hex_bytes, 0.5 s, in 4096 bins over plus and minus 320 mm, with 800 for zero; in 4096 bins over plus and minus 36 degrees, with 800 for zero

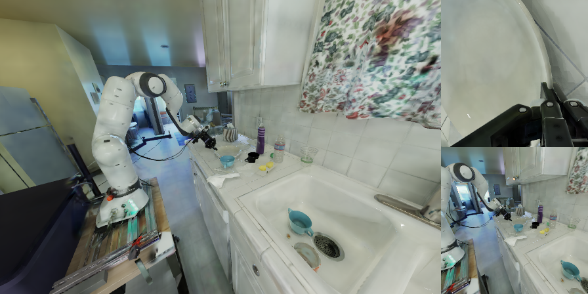R -65 414 938, 61 74 -29, -67 67 31, 3. Camera 656, -2 39 92, 100 6 0

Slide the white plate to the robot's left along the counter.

7857EC6F38A979D795FFE
